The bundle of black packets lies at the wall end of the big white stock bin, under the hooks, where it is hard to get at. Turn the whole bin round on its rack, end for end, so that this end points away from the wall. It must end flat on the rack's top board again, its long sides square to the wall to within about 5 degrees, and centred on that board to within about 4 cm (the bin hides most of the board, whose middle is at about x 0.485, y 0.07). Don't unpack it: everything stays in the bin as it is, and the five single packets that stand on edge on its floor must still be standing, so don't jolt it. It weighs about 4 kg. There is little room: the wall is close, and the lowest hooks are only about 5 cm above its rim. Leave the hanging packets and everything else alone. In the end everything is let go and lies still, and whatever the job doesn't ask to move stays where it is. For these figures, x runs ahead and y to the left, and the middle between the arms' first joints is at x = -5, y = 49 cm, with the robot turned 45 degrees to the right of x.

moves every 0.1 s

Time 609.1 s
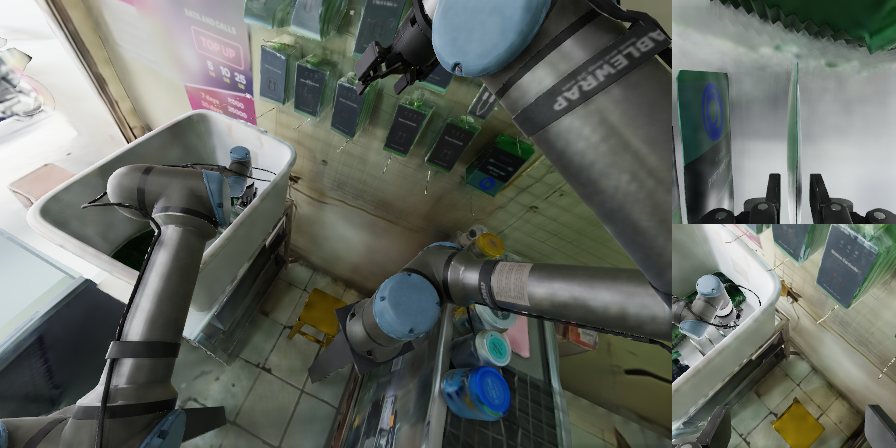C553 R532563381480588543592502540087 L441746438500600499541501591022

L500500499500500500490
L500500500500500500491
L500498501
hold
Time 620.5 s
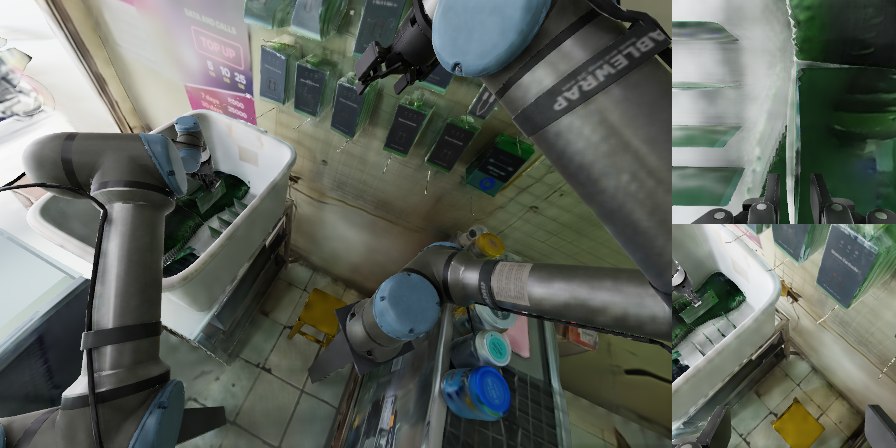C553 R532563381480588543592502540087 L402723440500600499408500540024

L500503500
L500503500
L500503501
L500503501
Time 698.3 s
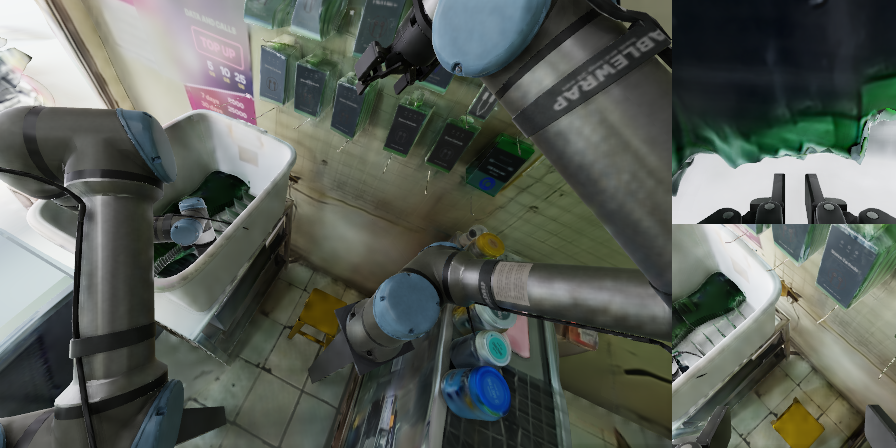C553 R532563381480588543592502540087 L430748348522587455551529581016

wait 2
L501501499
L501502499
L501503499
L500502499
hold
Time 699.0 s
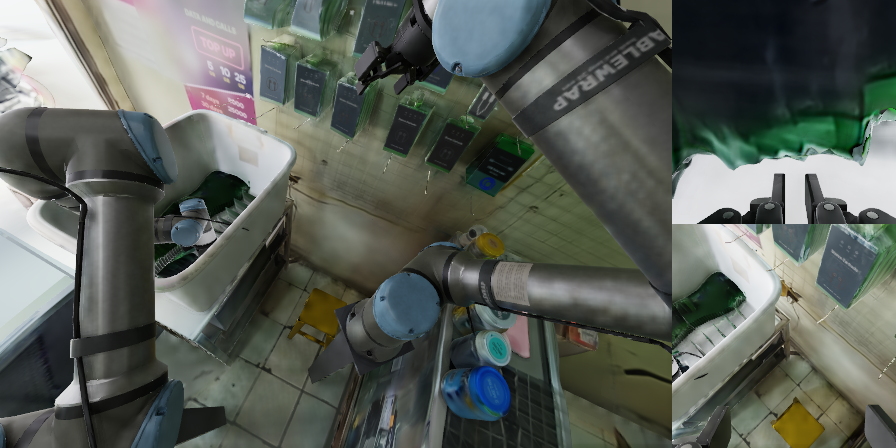C553 R532563381480588543592502540087 L431749347522587455551529581016

hold
hold
L500501500
L500502499
L500502499
L500502499
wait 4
L501501499
L501502499
L501502498
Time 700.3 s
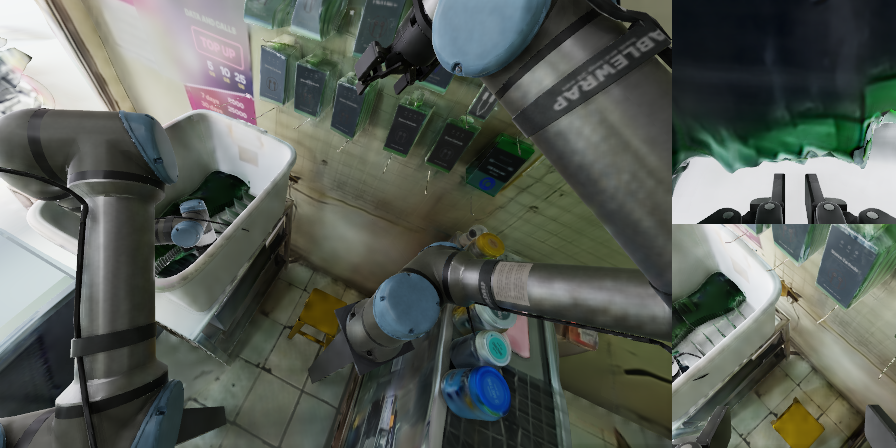C553 R532563381480588543592502540087 L431750347522587455551529581016

L501502498
L501502498
L501502498
L501501498
L501501498
L501501498
L501501498
L501501498
L501501498
L501501498
L501501498
L501501498
L501501498
L501501498
L499500499
L498499500
hold
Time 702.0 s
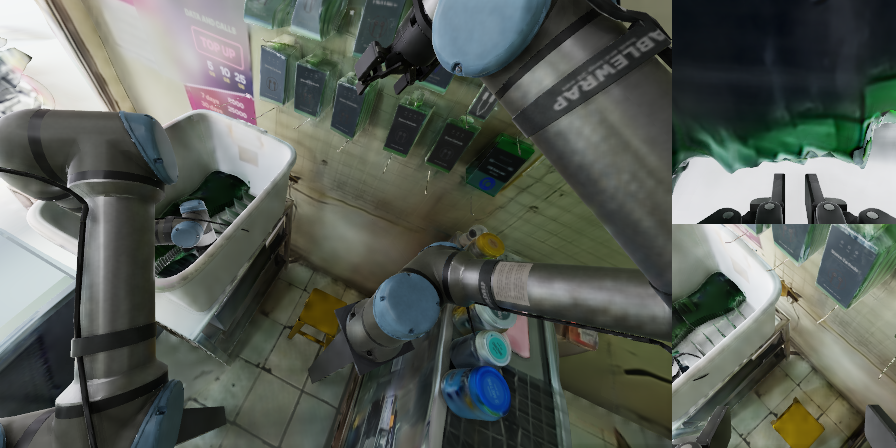C553 R532563381480588543592502540087 L431750347522587455551529581016

hold
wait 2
L498500501
L497500501
L497500501
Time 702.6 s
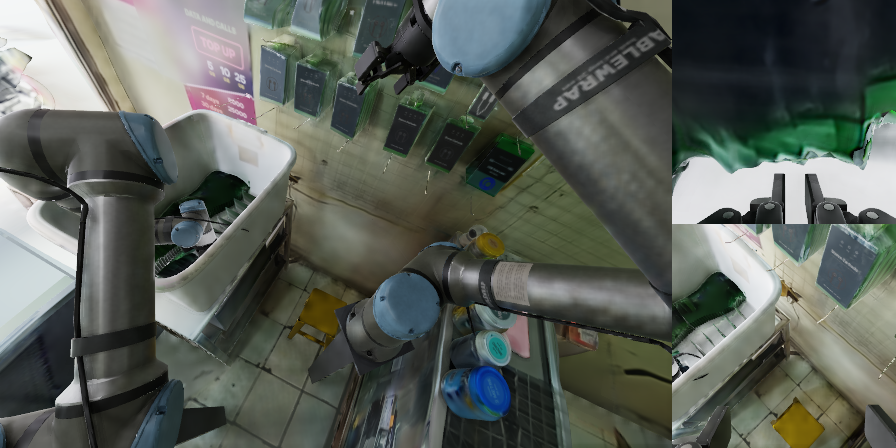C553 R532563381480588543592502540087 L430750347523586455551529581016

L497500501
L498500501
L498500501
L498500501
L498500501
L498500501
L498500501
L498500501
L498500501
L498500501
L498500501
L498500501
L497500501
L496500502
L497500502
L497500502
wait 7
L498500501
L497500501
L497500501
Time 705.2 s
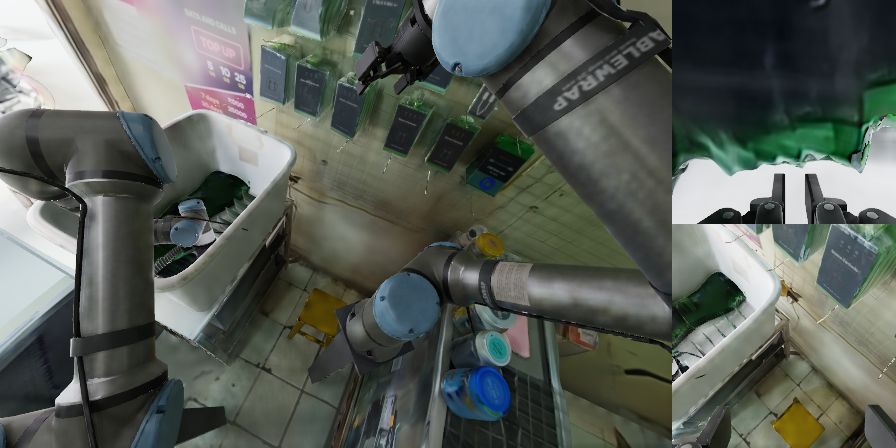C553 R532563381480588543592502540087 L430750347523587455551529581016

L497500501
L498500501
L498500501
L498500501
L498500501
L498500501
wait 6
L498500502
L497500502
L496500502
L497500501
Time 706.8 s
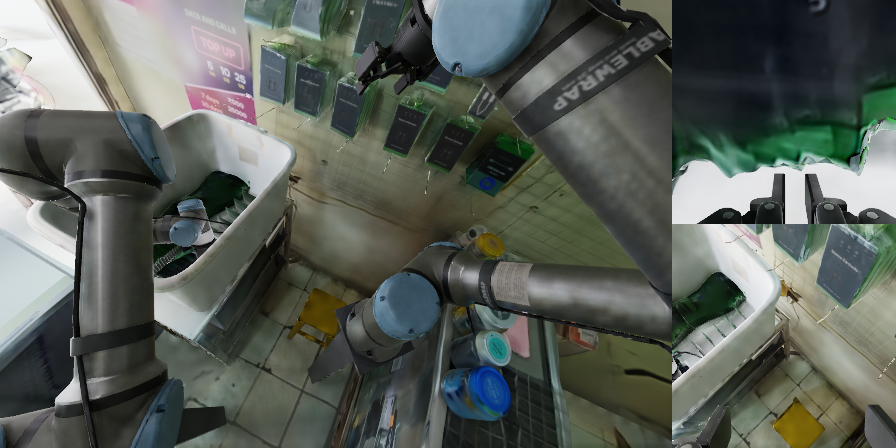C553 R532563381480588543592502540087 L429750348523587455551529581016

L498500501
L498500501
L498500501
hold
hold
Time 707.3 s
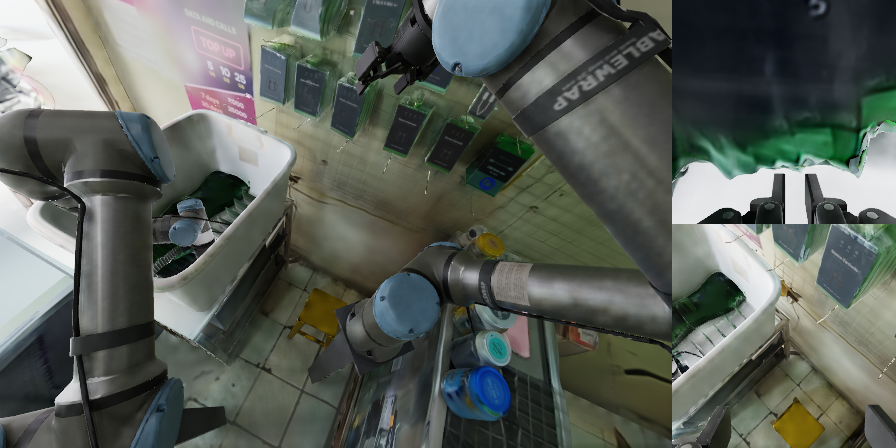C553 R532563381480588543592502540087 L428750348522587455551529581016

L499500501
L498500501
L497500502
L498500501
hold
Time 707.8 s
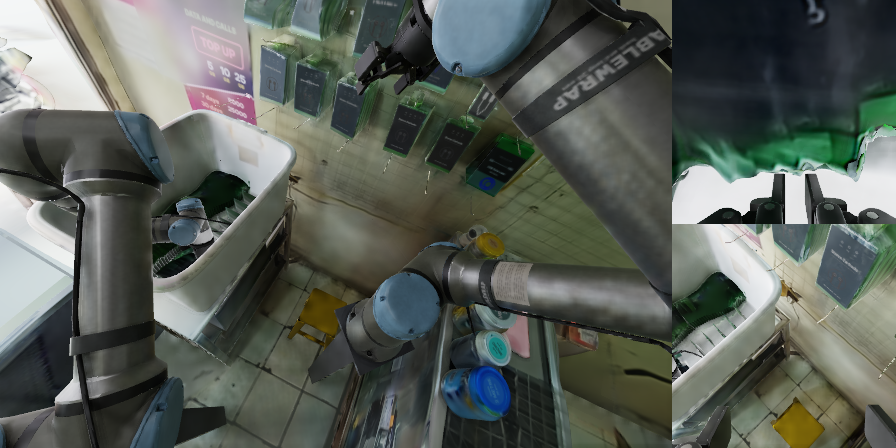C553 R532563381480588543592502540087 L427750348522587455551529581016

hold
hold
L499500500
L499500501
L498500501
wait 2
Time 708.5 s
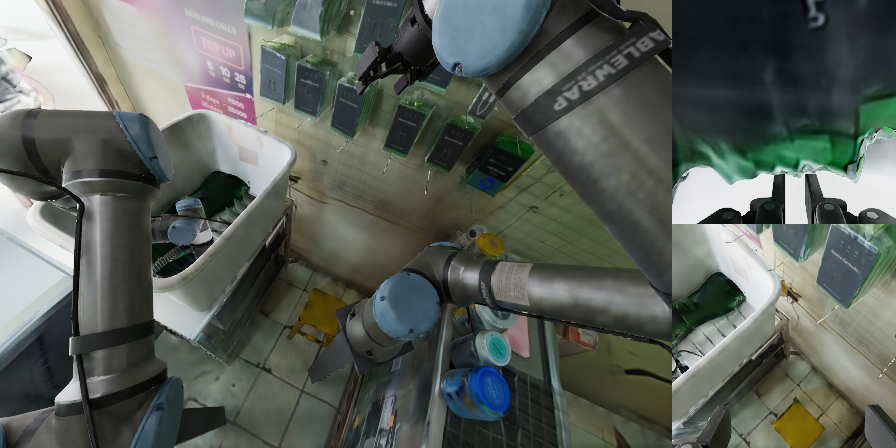C553 R532563381480588543592502540087 L427750349522587455551529581016

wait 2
L499500501
L498500501
L497500501
L498500500
hold
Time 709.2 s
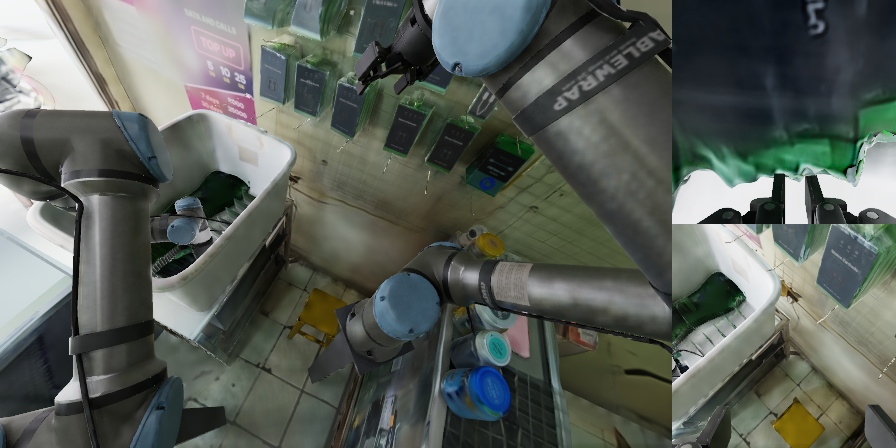C553 R532563381480588543592502540087 L426750349522587455551529581016

hold
hold
L499500500
L498500501
L497500501
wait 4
L499500501
L499501501
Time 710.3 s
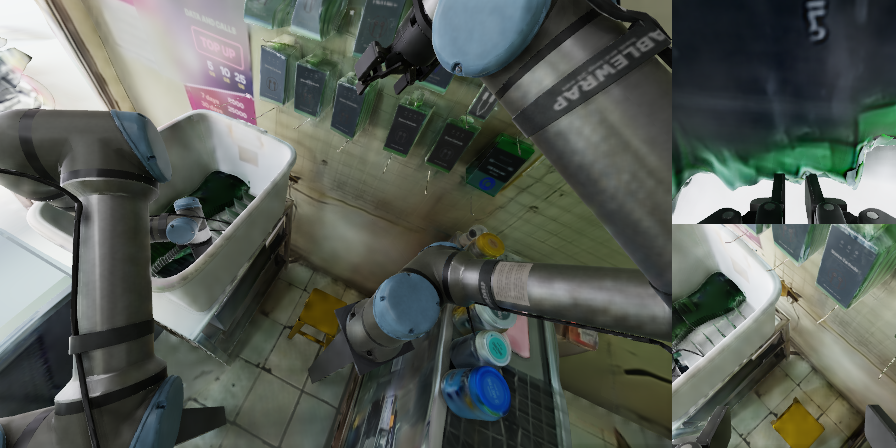C553 R532563381480588543592502540087 L425750349522587455551529581016

L498501501
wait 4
L499500501
L498500501
L497500501
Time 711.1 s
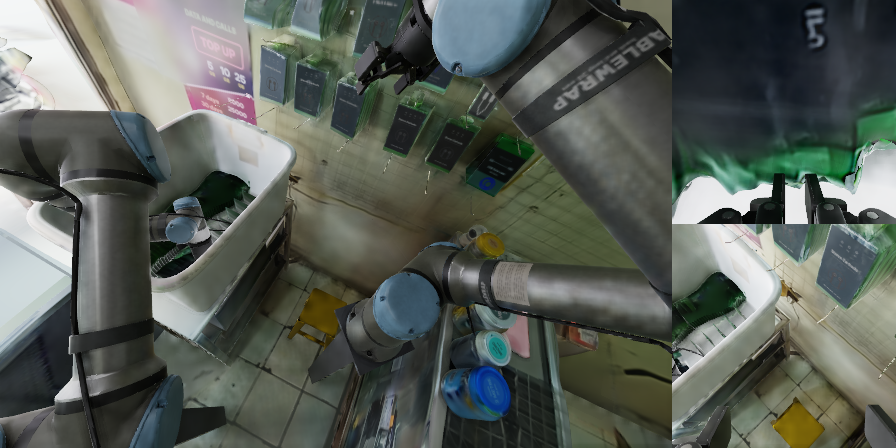C553 R532563381480588543592502540087 L425750350522587455551529581016

L498500500
hold
hold
hold
L500499501500500500486
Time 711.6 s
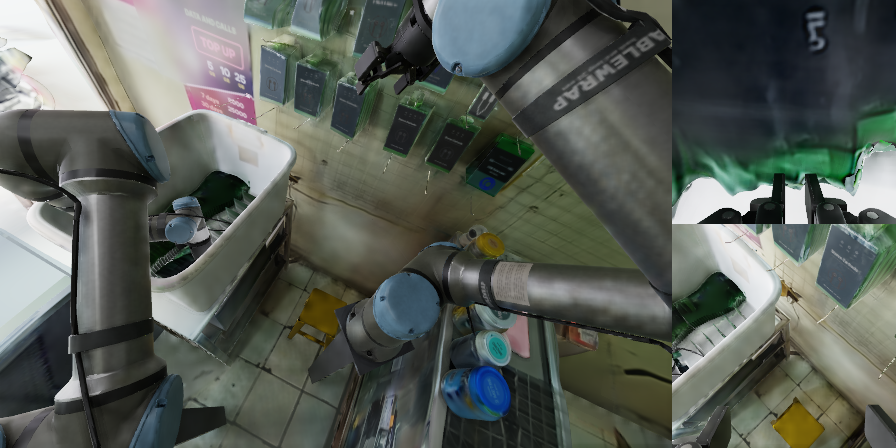C553 R532563381480588543592502540087 L424750350522587455551529581015

L501498501500500500486
L503494502500499499487
L506490503500499498500
L510488504500499496500
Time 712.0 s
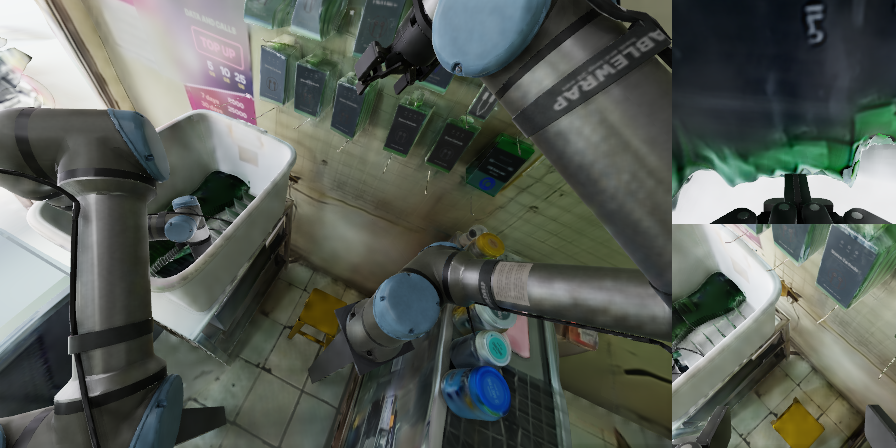C553 R532563381480588543592502540087 L425749350524586455550529582002

L513488505500500496500
L510492504
L508495505
L507497503500500499498
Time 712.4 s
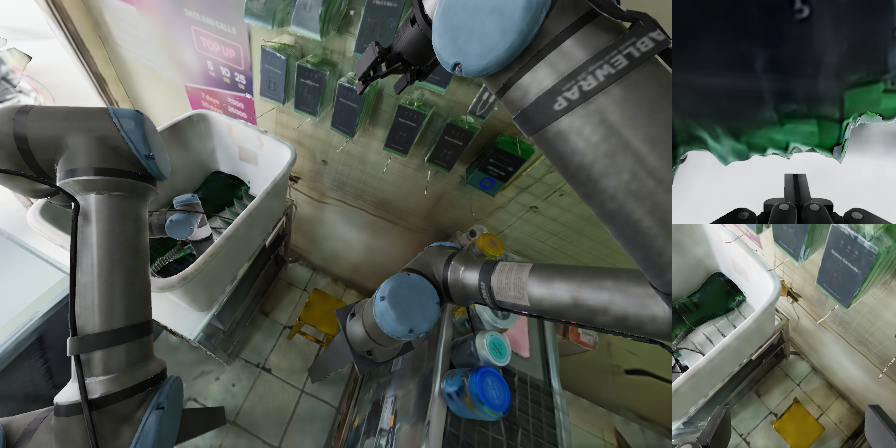C553 R532563381480588543592502540087 L428747351527585455551527581002

L509497504500499498498
L508497503
L507498503
L506500502500500499498
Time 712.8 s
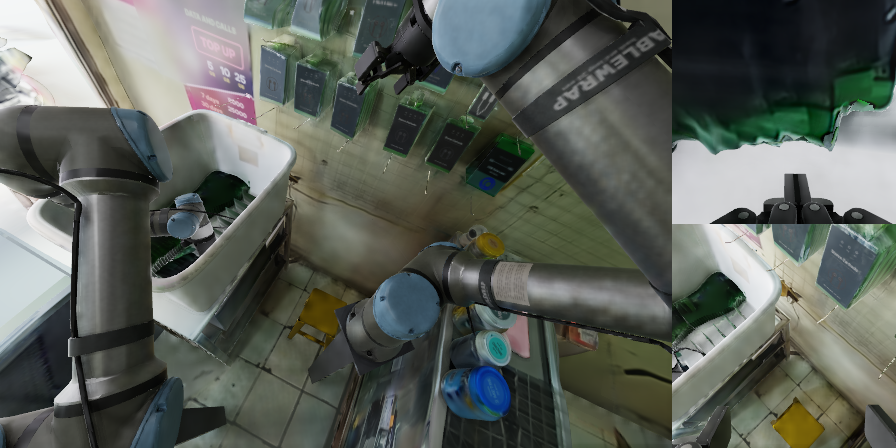C553 R532563381480588543592502540087 L431746351528584455551527582002

L505500502
L505501502500500498498
L505501500
L505502501
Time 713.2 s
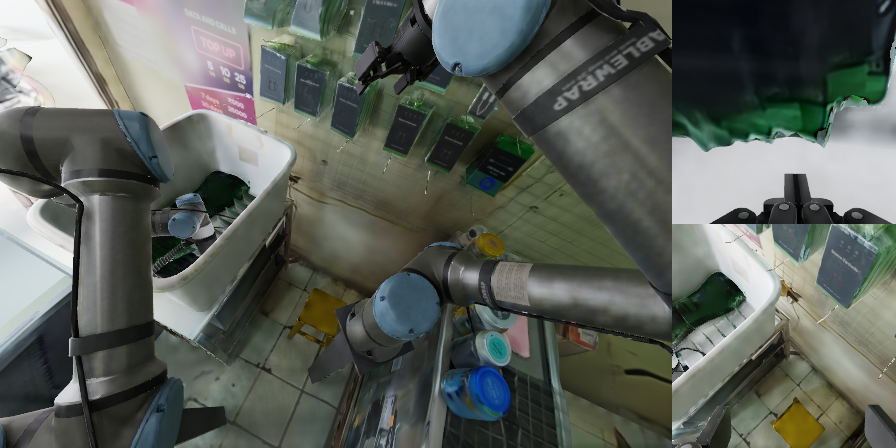C553 R532563381480588543592502540087 L432747352530584455551526582002

L504502501
L504502501
L504501501500500499498
L504501501
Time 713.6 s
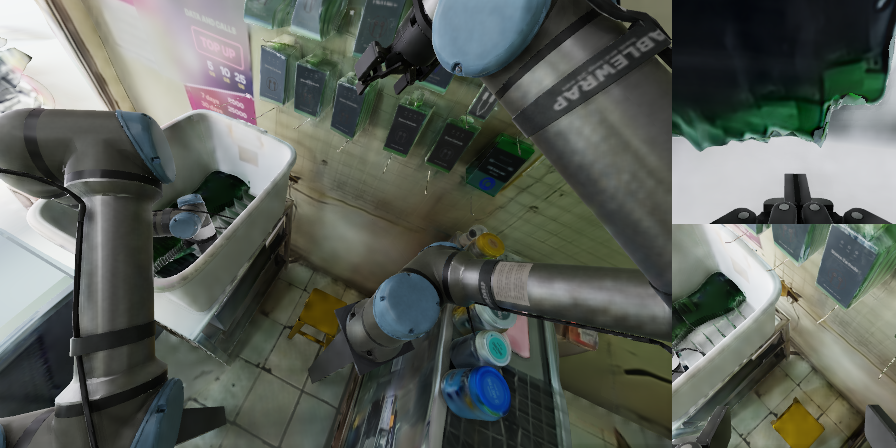C553 R532563381480588543592502540087 L433747352530584454552526582002

L503501501
L503502500
L503502501500500499498
L503502501
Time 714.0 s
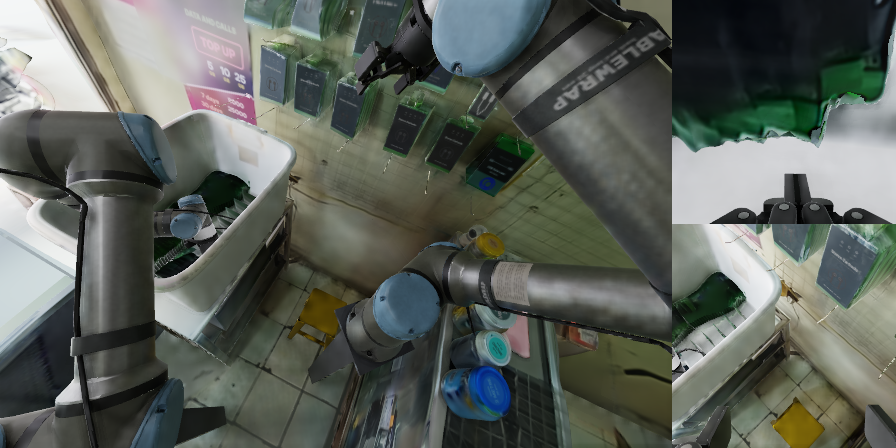C553 R532563381480588543592502540087 L434748352531583454552526582002

L502502501
L502502500500500499498
L502502501
L502501501
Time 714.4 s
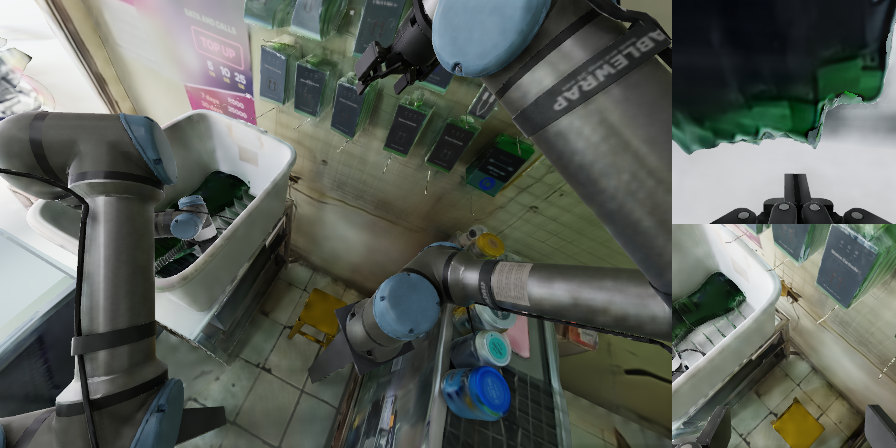C553 R532563381480588543592502540087 L434749352531583454552525582002

L501501500
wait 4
L500501500
L500502500
L500502500
hold
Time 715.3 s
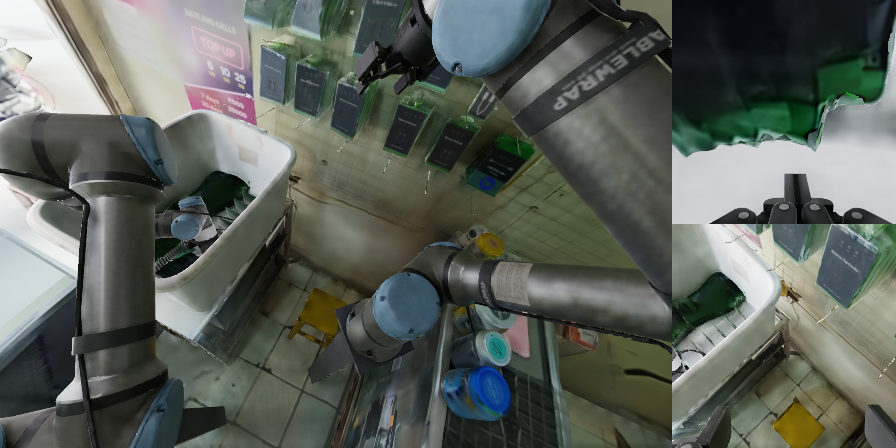C553 R532563381480588543592502540087 L434749352532583454552525582002

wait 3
L500501501
L500503500
L500503500
hold
hold
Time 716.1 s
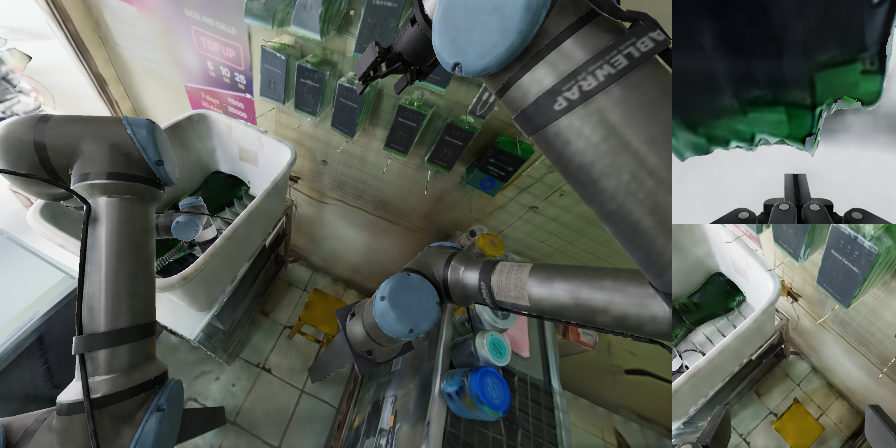C553 R532563381480588543592502540087 L434750352532583454552525582002

hold
hold
L500501500
L500502500
L500502500
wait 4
L500501500
L500502500
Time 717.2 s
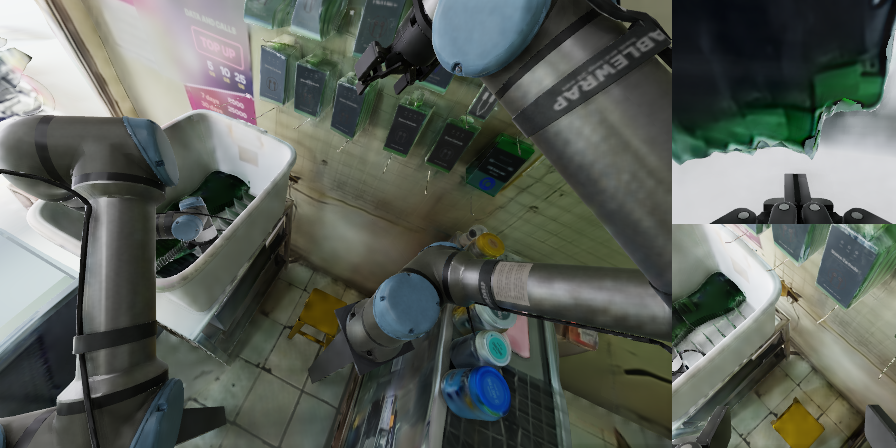C553 R532563381480588543592502540087 L434751352532583454552525582002

L500502500
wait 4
L500501500
L500502500
L500502500
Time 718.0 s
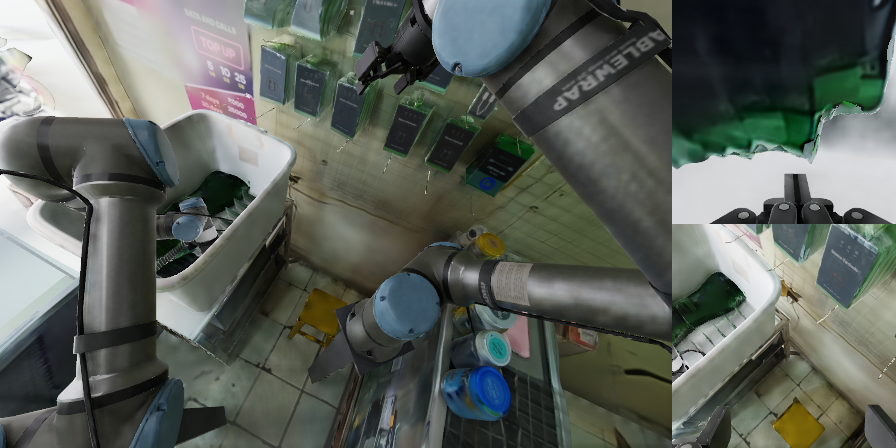C553 R532563381480588543592502540087 L434752352532583454552525582002

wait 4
L500501500
L500502500
L500502500
hold
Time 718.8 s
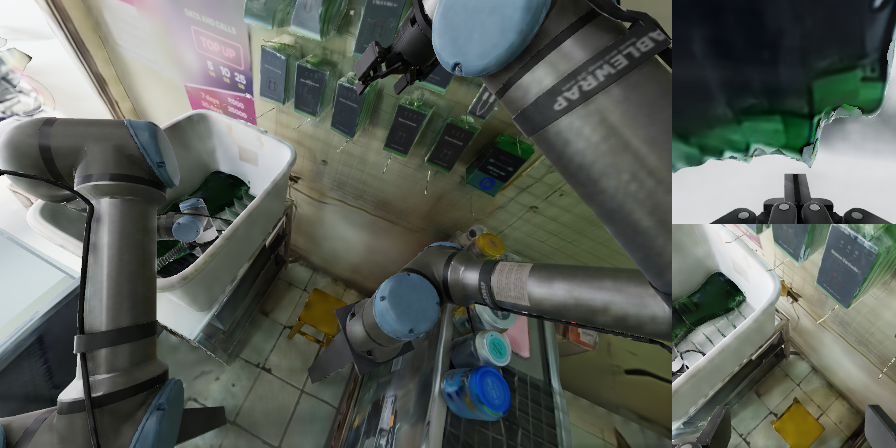C553 R532563381480588543592502540087 L434752352532583454552525582002

hold
hold
hold
L500501500
L500502500
L500502500
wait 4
L500501500
L500502500
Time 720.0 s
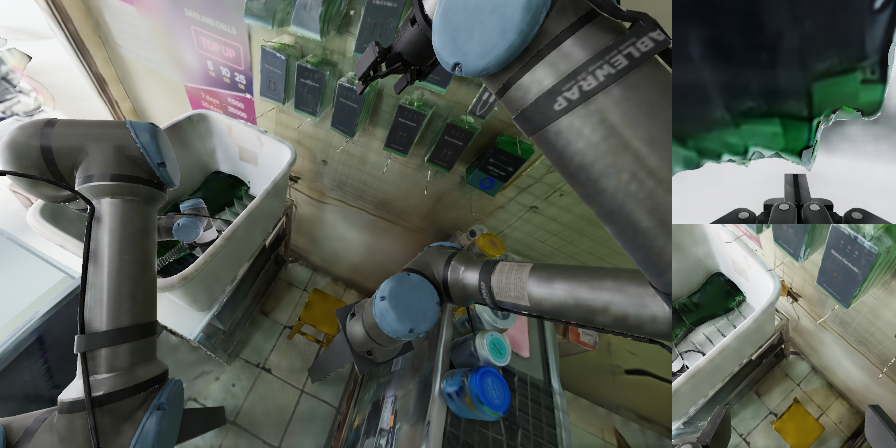C553 R532563381480588543592502540087 L434753352532583454552525582002

hold
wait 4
L500501500
L500502500
L500502500
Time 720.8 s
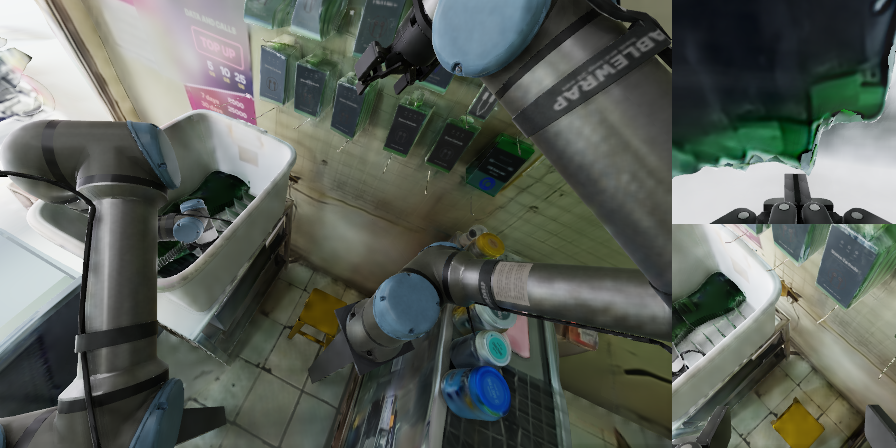C553 R532563381480588543592502540087 L434754352532583454552525582002

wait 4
L500502500
L500503500
L500503500
hold
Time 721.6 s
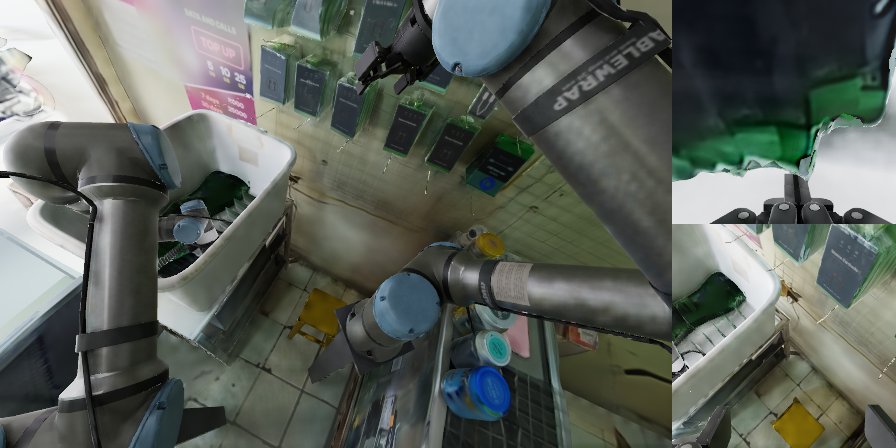C553 R532563381480588543592502540087 L434755352532583454552525582002

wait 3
L500501500
L500502500
L500502500
hold
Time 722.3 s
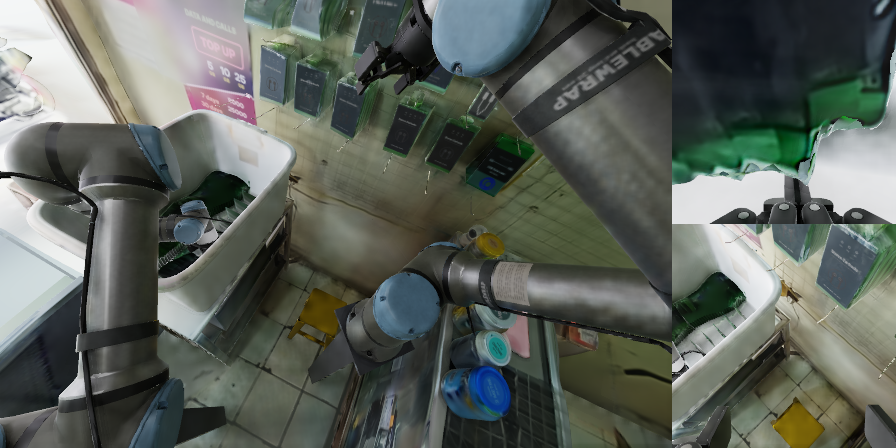C553 R532563381480588543592502540087 L434755352532583454552525582002

hold
hold
hold
hold
L498500500
L497500500
L497500500
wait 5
L498500500
L497500501
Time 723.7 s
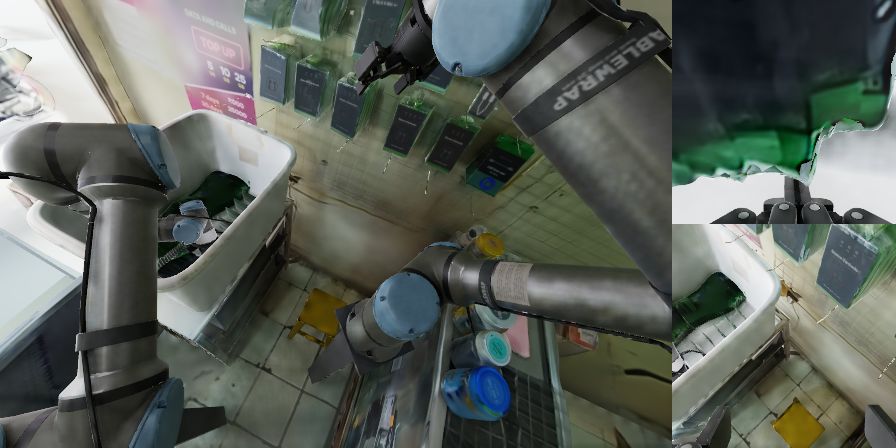C553 R532563381480588543592502540087 L433755352532583454552525582002

L498500501
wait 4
L499500500
L498500500
L497500500
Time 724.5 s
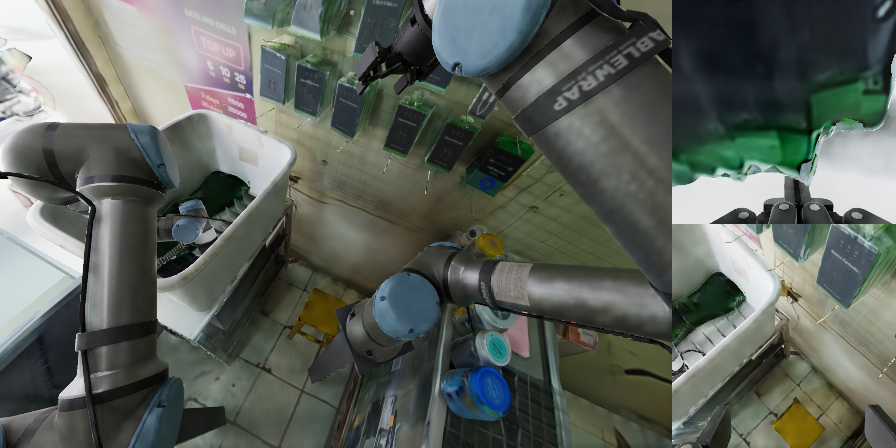C553 R532563381480588543592502540087 L433755352532583454552525582002

L498500500
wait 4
L498500500
L497500500
L497500500
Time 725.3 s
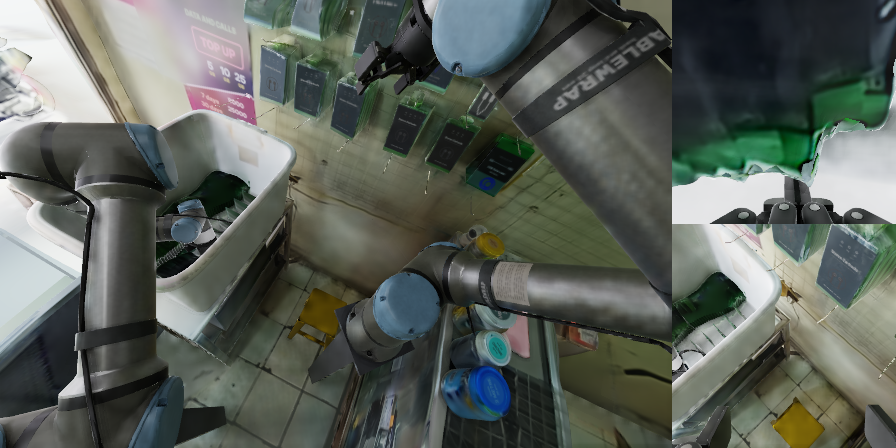C553 R532563381480588543592502540087 L432755352532583454552525582002

hold
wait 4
L498500501
L498500501
L497500501
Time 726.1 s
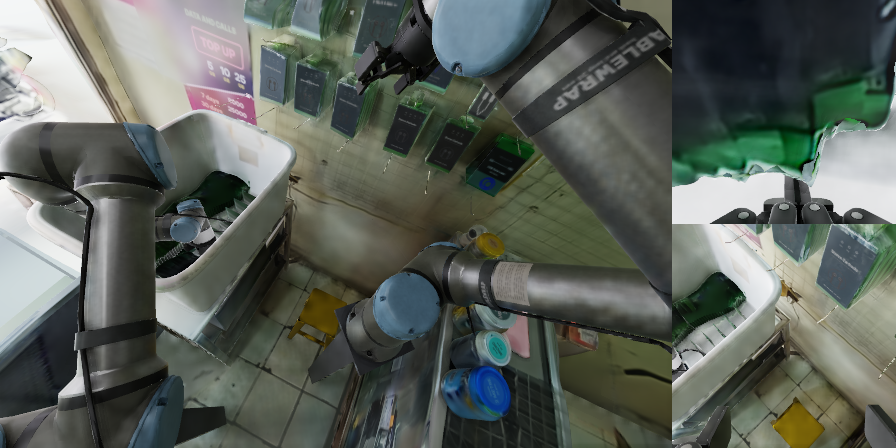C553 R532563381480588543592502540087 L431755353532583454552525582002

hold
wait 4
L499500500
L498500500
L497500501
